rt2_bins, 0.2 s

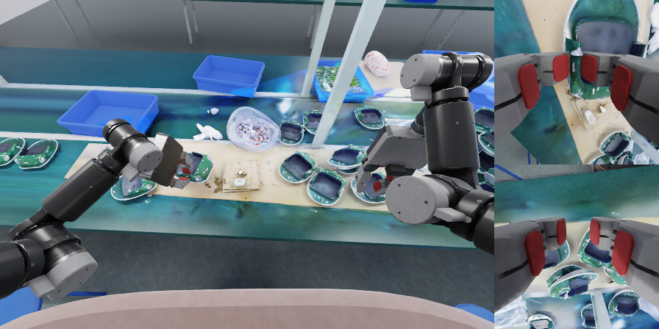R 451 -420 190, 1 0 -100, 17 98 0, 42. L 571 229 96, 35 -11 -93, 87 -32 37, 14. Base. Camera 77 1 808, 61 -2 -79, -1 -100 1

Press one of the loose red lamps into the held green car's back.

0 128 128 128 128 128 128 154 128 129 136 128 128 128 224 128 128 128
